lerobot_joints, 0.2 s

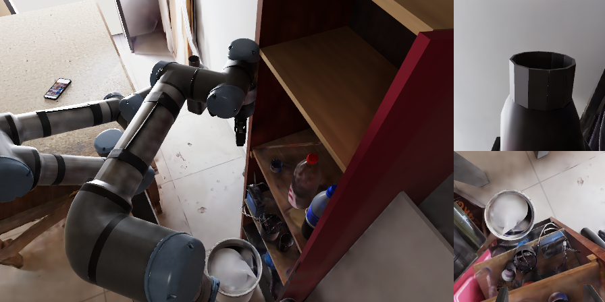R joints -42 -83 -94 -93 90 -108, 391 -11 443, 0 0 -100, 41 91 0, 64. L joints -71 -47 -155 6 103 -4, 357 293 458, 82 51 -26, 53 -85 0, 60. Camera 113 -574 1194, 23 56 -80, 92 -39 0
{"right_j1.pos": -41.9, "right_j2.pos": -82.7, "right_j3.pos": -93.8, "right_j4.pos": -93.3, "right_j5.pos": 90.0, "right_j6.pos": -108.1, "right_grip.pos": 73, "left_j1.pos": -71.5, "left_j2.pos": -46.7, "left_j3.pos": -154.6, "left_j4.pos": 5.8, "left_j5.pos": 103.2, "left_j6.pos": -4.0, "left_grip.pos": 69}

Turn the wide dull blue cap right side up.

{"right_j1.pos": -43.4, "right_j2.pos": -85.6, "right_j3.pos": -105.4, "right_j4.pos": -78.8, "right_j5.pos": 90.1, "right_j6.pos": -124.2, "right_grip.pos": 73, "left_j1.pos": -71.5, "left_j2.pos": -46.7, "left_j3.pos": -154.6, "left_j4.pos": 5.8, "left_j5.pos": 103.2, "left_j6.pos": -4.0, "left_grip.pos": 24}
